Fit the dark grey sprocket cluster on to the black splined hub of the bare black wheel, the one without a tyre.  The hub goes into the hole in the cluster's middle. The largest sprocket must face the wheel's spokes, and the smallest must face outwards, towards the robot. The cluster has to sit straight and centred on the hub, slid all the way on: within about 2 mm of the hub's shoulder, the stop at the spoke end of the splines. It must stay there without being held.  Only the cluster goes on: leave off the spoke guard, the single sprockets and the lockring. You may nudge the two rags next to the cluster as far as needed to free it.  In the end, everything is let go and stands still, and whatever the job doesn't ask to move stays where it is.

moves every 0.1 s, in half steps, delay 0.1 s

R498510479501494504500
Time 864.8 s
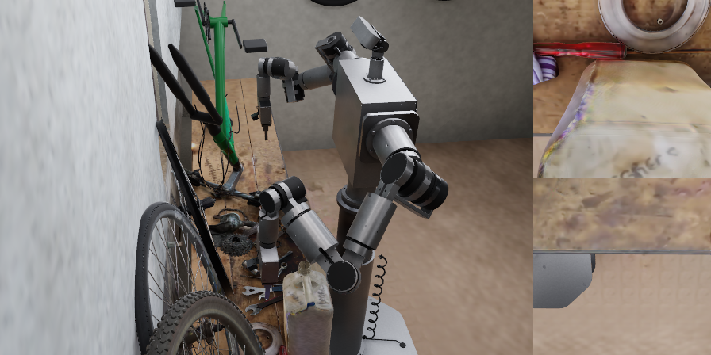C534 R500791750503600498490503599078e527747800 L499787532497600501490499599078e546744498

R499518458500488508500 L497498503
R497530429498480514500e481504472 L497498503
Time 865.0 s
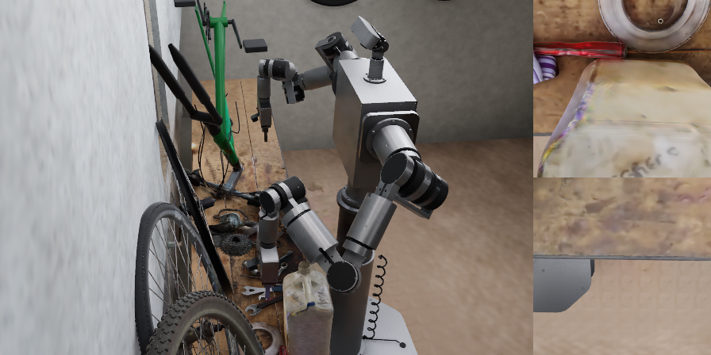C534 R499793747500600498488502599078e526748798 L499787532497600501490499599078e546744498

R494538409499474518500e474508459 L498498501
R490538402498470522500 L499498502
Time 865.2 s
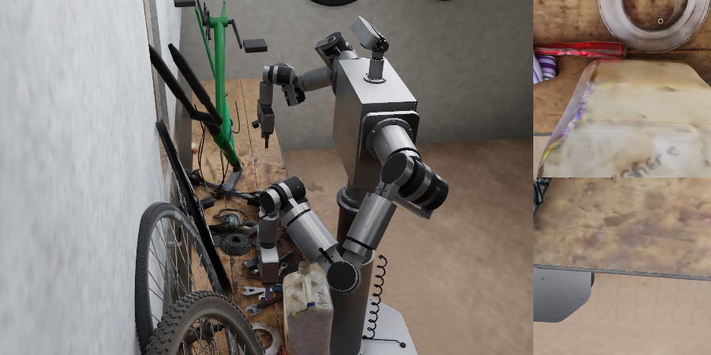C534 R498798737493600497478501597078e524750793 L499787532497600501490499599078e546744498

R489538399495470524500
R487534399490472526500
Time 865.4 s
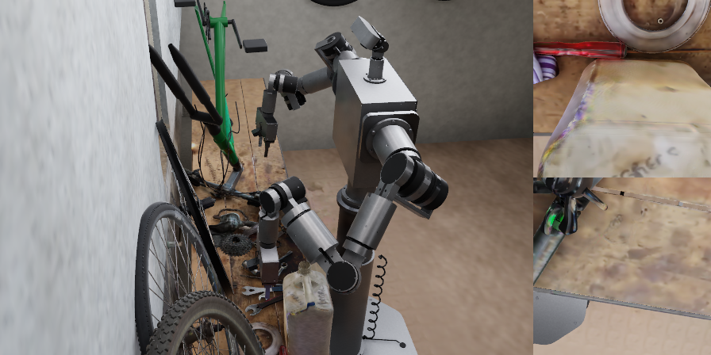C534 R496801726484599494467500595078e522752788 L499787532497600501490499599078e546744498

R485532398488472528500
R485528404486472527500
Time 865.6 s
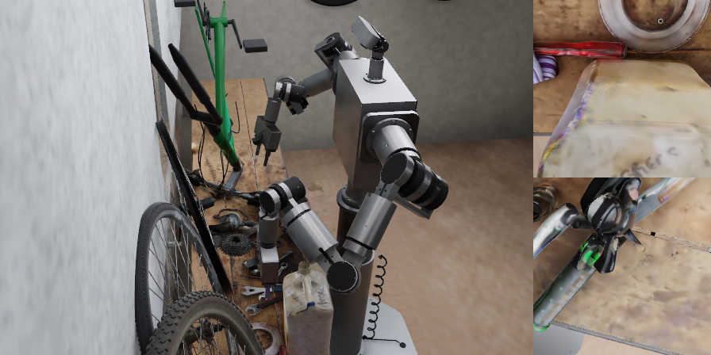C534 R495804717477597489460501592078e522755784 L499787532497600501490499599078e546744498

R484524408484474529500e530544473
R481522412482476528500e536544481
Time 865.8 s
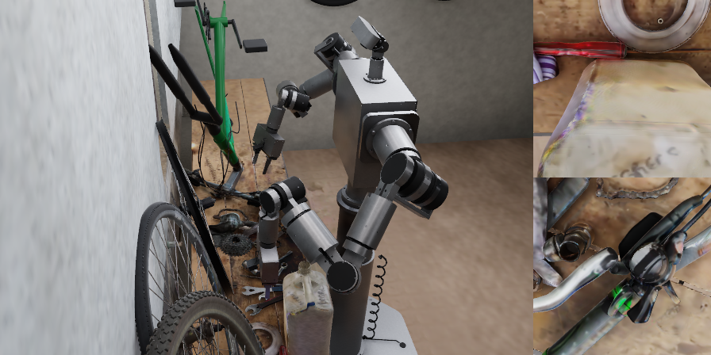C534 R493806707468593481451501587078e524758781 L499787532497600501490499599078e546744498

R483520414482476528500
R480514417480478528500
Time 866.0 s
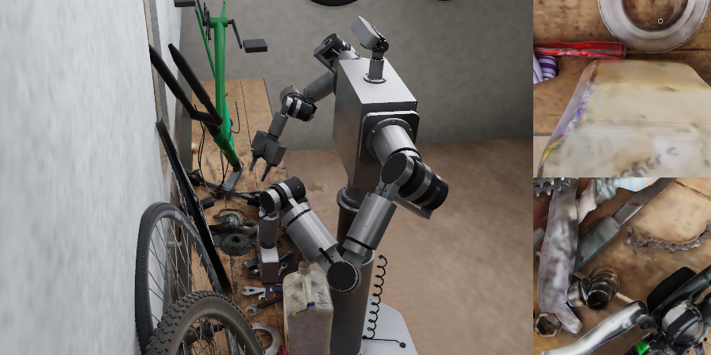C534 R490808698460587472444501583078e528763780 L499787532497600501490499599078e546744498

R481514420478478527500
R480512424478478527500
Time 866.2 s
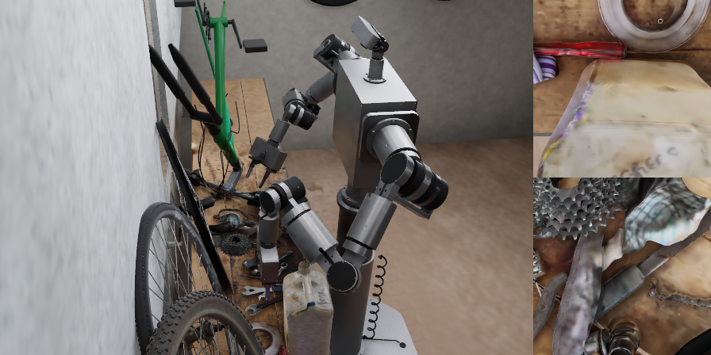C534 R487810686453578458435501576078e531766779 L499787532497600501490499599078e546744498

R479510426476480526500e540526499
R484508437479482521500e537524496
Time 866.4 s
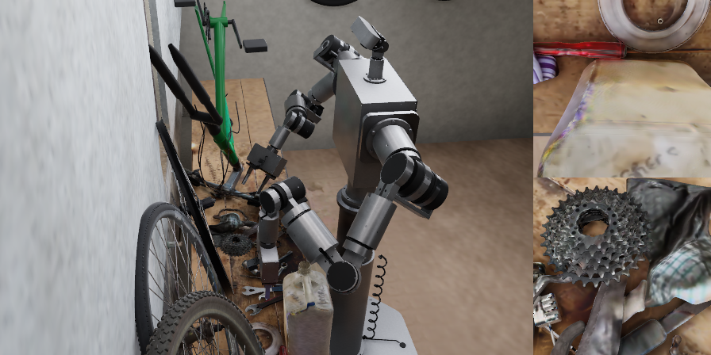C534 R485811680449571451431501573078e534767779 L499787532497600501490499599078e546744498

R489506449483486516500
R492504469489492509500
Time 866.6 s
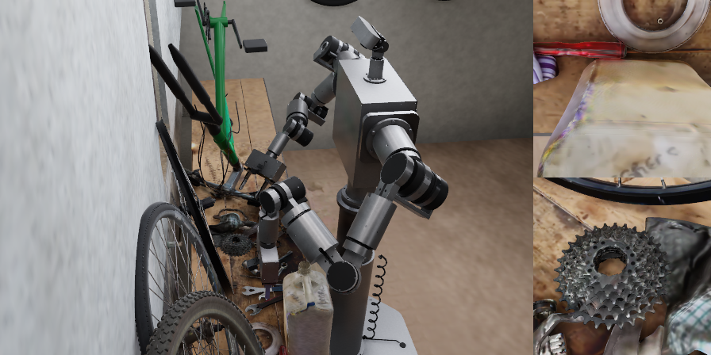C534 R482812673447562442426500567078e538770779 L499787532497600501490499599078e546744498

R499504481494494507500
R501500490
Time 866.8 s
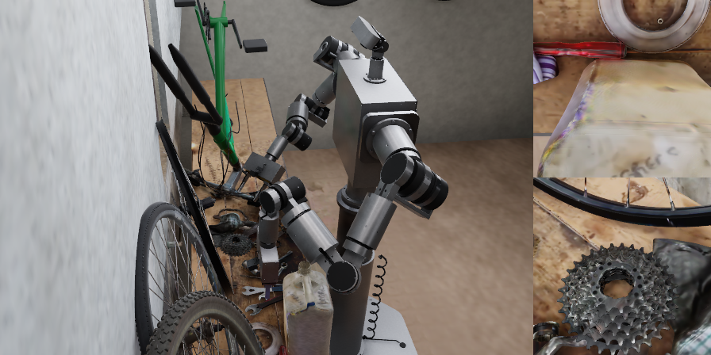C534 R482812671447560440425500566078e539771778 L499787532497600501490499599078e546744498

R503500497
hold
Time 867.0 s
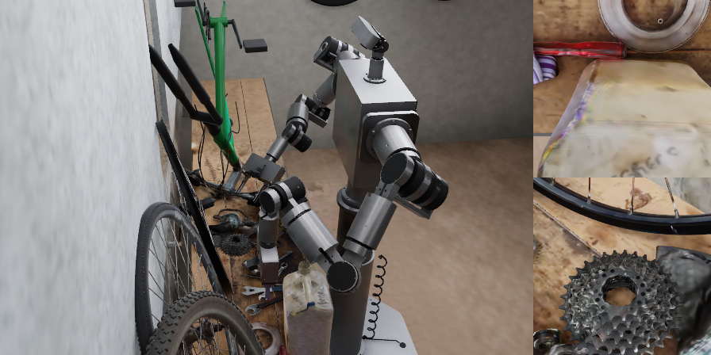C534 R482812671446559439425500566078e539771778 L499787532497600501490499599078e546744498

R504502499
R504500499
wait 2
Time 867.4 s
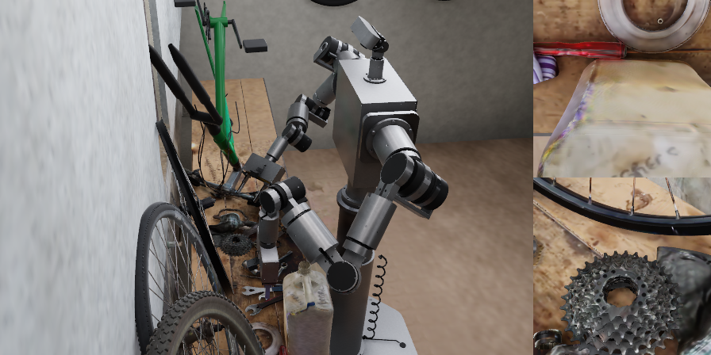C534 R482812671446558439425500566078e539771778 L499787532497600501490499599078e546744498

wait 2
R494518492505502495500
R488536484512502489500
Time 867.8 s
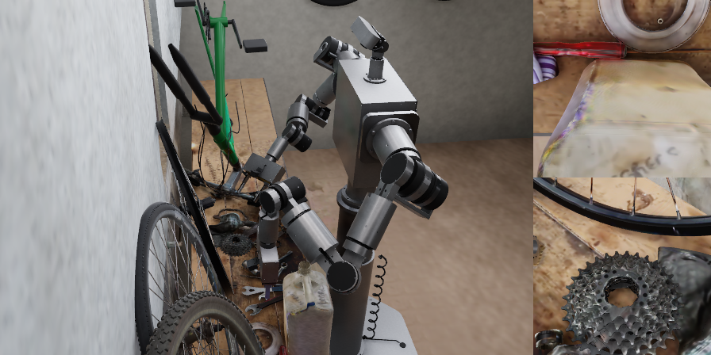C534 R482813670447559439425500566078e539771777 L499787532497600501490499599078e546744498

R479556471518504482500
R470576465522506479500
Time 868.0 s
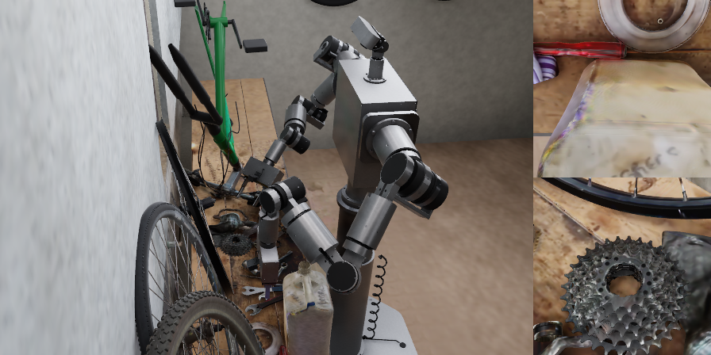C534 R480818668450565443426501567078e535770773 L499787532497600501490499599078e546744498

R470578460523506477500
R472576459523508477500
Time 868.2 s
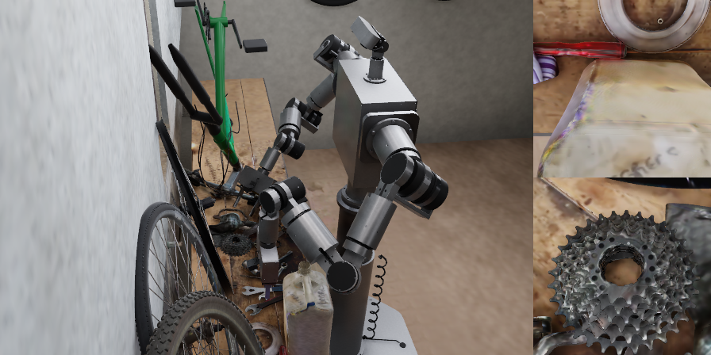C534 R477827665454574451427501569078e529769763 L499787532497600501490499599078e546744498

R474578459523506477500
R476580460521506479500
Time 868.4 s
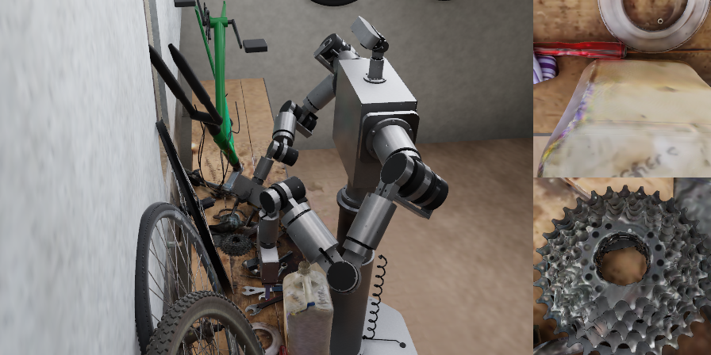C534 R474839660461584462430500571078e524765749 L499787532497600501490499599078e546744498

R485566471512504487500
R495552482506502493500
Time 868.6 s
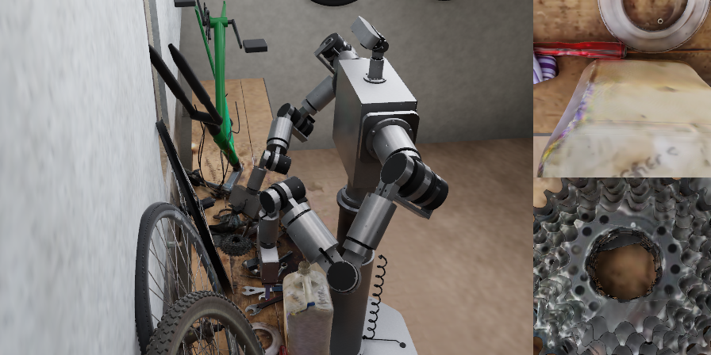C534 R472845658465587466431500572078e523763741 L499787532497600501490499599078e546744498

R498538493
R502522494
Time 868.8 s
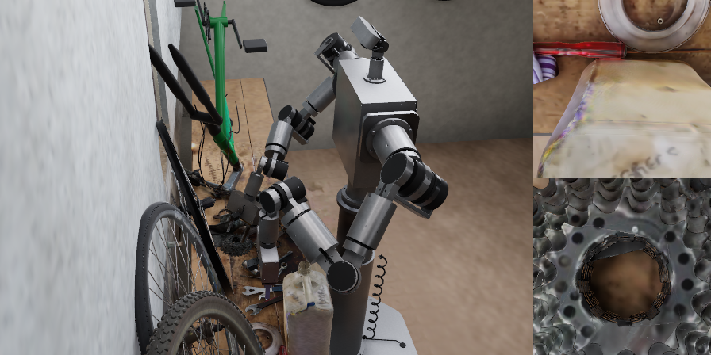C534 R471850656466588468432500573078e524763735 L499787532497600501490499599078e546744498

R502510499
hold
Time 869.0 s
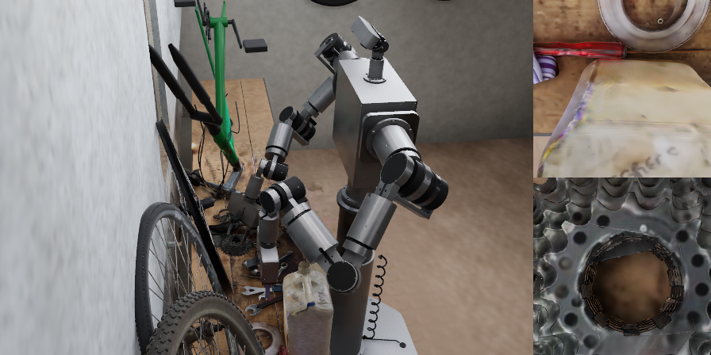C534 R471852657466589468432500573078e525763734 L499787532497600501490499599078e546744498

hold
hold
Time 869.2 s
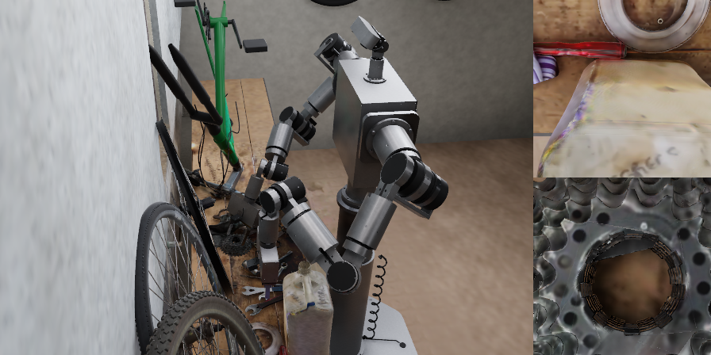C534 R471852657466589468432500573078e525763734 L499787532497600501490499599078e546744498

R498504499
R498508501
R498508501
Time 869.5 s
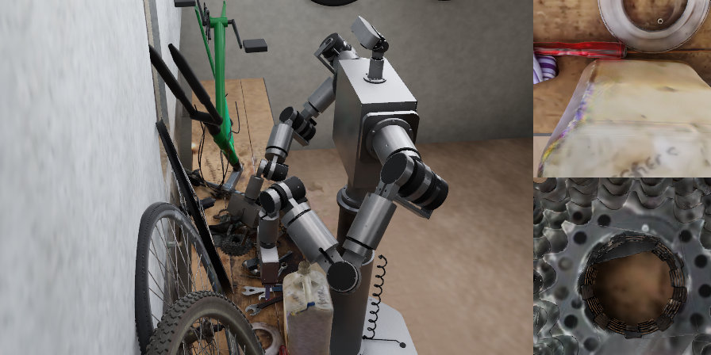C534 R471852656466588468432500573078e525763733 L499787532497600501490499599078e546744498

R500508500
R501508498
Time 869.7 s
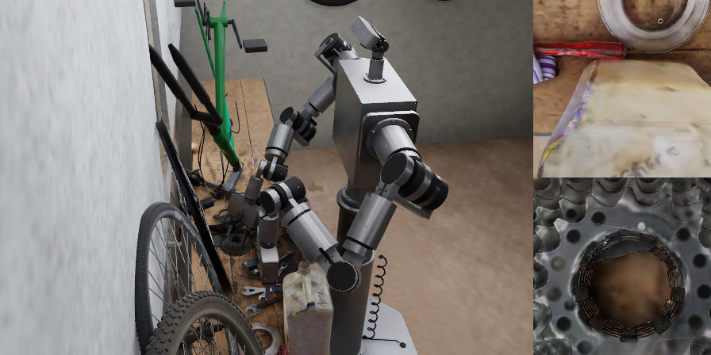C534 R470853657466588468432500573078e525763733 L499787532497600501490499599078e546744498

R500506500
R502504501
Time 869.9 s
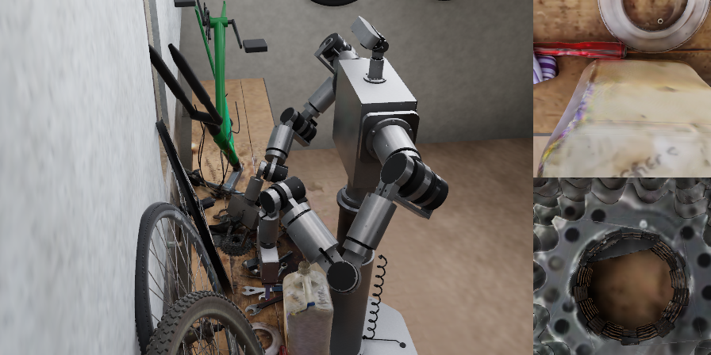C534 R470854657466588468432500573078e526763732 L499787532497600501490499599078e546744498

R500504500
Re492494500
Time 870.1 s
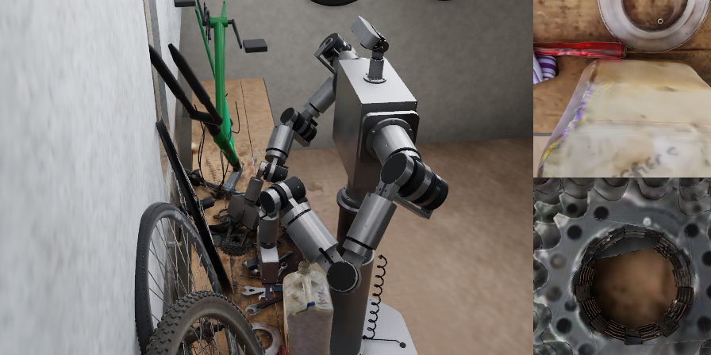C534 R470854657466589468431500573078e526763732 L499787532497600501490499599078e546744498

Re491494502
hold
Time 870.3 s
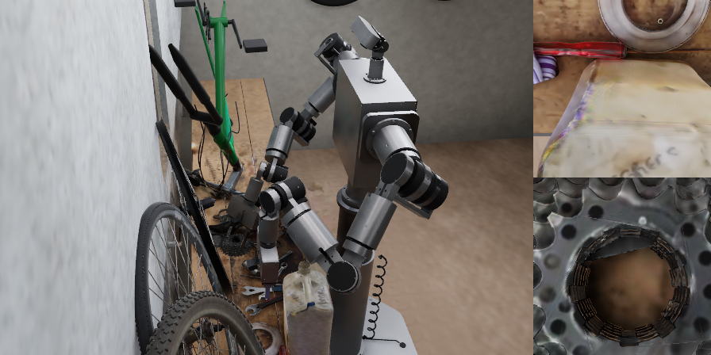C534 R470854656466588468431500573078e525762732 L499787532497600501490499599078e546744498

hold
hold
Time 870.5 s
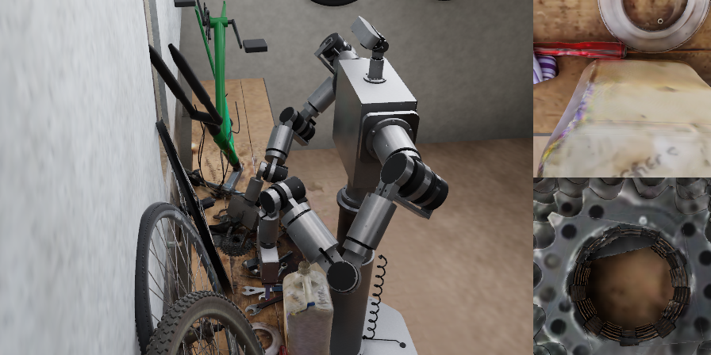C534 R470854656466588468431500573078e525762732 L499787532497600501490499599078e546744498

R502500501500500500460
R500500500500500500460
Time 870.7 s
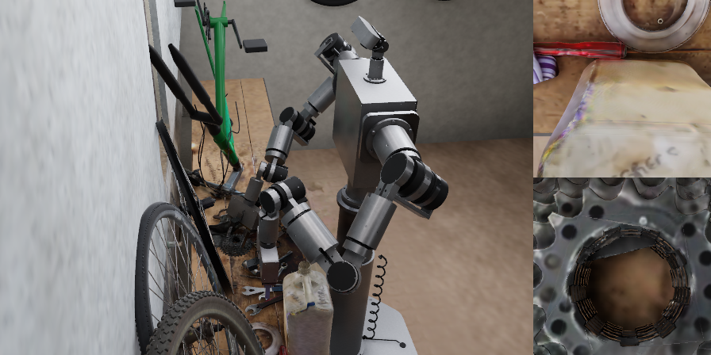C534 R470854656466588468431500572073e525762732 L499787532497600501490499599078e546744498

R500500500500500500460
R501500498500500500460
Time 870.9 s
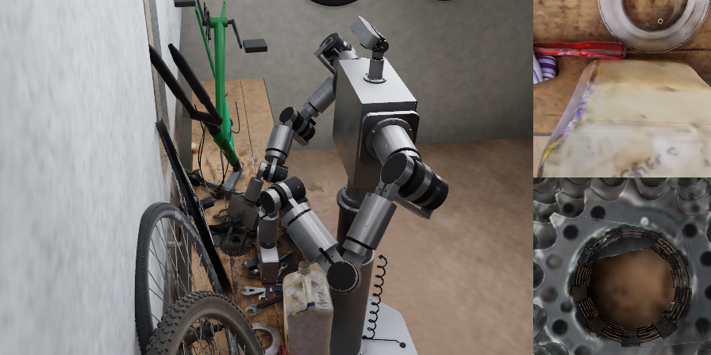C534 R471854656466588468431500572073e525762732 L499787532497600501490499599078e546744498

R500500500500500500460
hold
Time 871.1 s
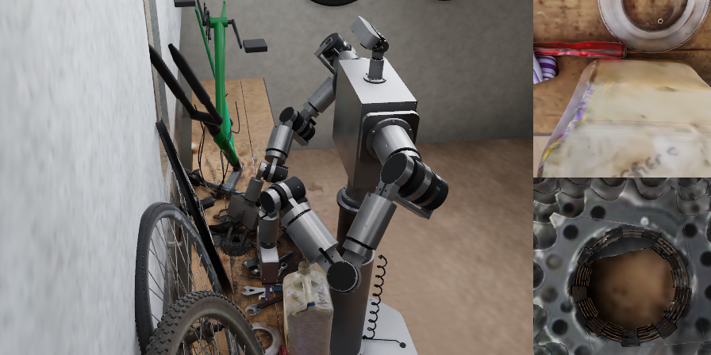C534 R471854656466588468431500572073e525762732 L499787532497600501490499599078e546744498

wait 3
R500488500
R500476500
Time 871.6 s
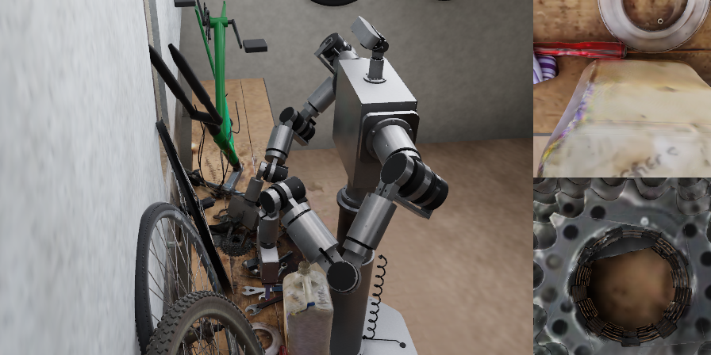C534 R472854656467589468431500573073e524762733 L499787532497600501490499599078e546744498

R501460502499498504490
R504446501500496508490
